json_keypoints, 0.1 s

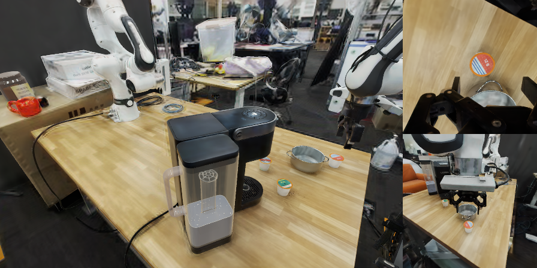R 429 -211 117, 0 0 -100, -58 81 0, 88. Camera 271 597 532, 68 -53 -50, -63 -78 -3
{"arm": {"points": [429.7, -210.4, 236.8, 460.8, -255.0, 116.9, 397.7, -166.9, 116.7]}}

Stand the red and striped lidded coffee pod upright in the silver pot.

{"arm": {"points": [430.0, -211.3, 229.2, 461.1, -256.1, 109.3, 398.0, -167.9, 109.1]}}
